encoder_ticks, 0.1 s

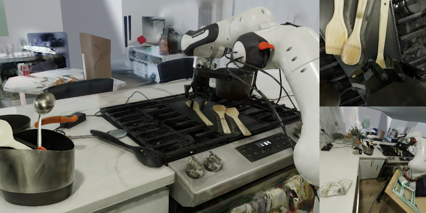R joints -53 44 -7 -64 14 103 -3, 431 -602 44, 8 13 -99, 86 49 13, 44. Camera 211 624 459, 29 -90 -32, -95 -31 0
1442,2544,1972,1323,2211,3222,2015,44

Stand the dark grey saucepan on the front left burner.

1438,2521,1977,1348,2228,3164,2016,44
